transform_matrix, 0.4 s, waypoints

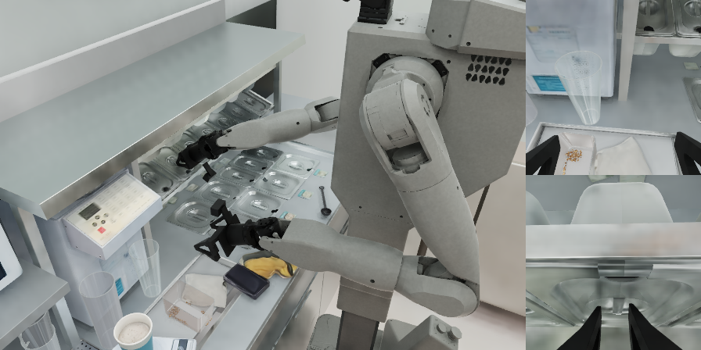R 705 -86 231, 79 -13 -60, 16 99 -1, 22. L 439 234 236, 92 -4 -39, -4 -100 1, 89. Camera -34 1020 1061, 30 -77 -56, -93 -36 0
right matrix: -0.594 0.162 0.788 0.705 0.092 0.987 -0.133 -0.086 -0.799 -0.006 -0.601 0.231; gripper: 0.022
left matrix: 0.391 -0.040 0.919 0.439 -0.011 -0.999 -0.039 0.234 0.920 0.005 -0.391 0.236; gripper: 0.089

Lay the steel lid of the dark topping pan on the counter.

right matrix: -0.584 0.166 0.795 0.728 0.097 0.986 -0.134 -0.085 -0.806 -0.001 -0.592 0.225; gripper: 0.000
left matrix: 0.390 -0.040 0.920 0.440 -0.011 -0.999 -0.039 0.234 0.921 0.005 -0.390 0.237
